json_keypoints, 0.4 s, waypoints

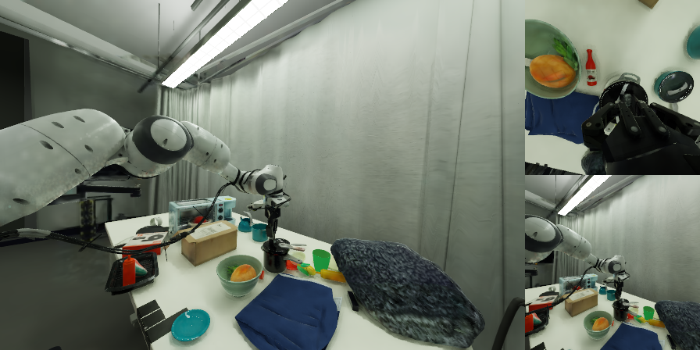R 754 74 121, 1 0 -100, 91 42 1, 21. Camera 178 -393 449, 73 68 -4, 69 -73 3
{"arm": {"points": [752.5, 74.9, 240.8, 735.7, 65.8, 120.6, 772.5, 83.0, 121.0]}}

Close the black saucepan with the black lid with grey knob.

{"arm": {"points": [752.4, 76.8, 235.3, 744.5, 71.8, 115.3, 763.0, 80.4, 115.4]}}
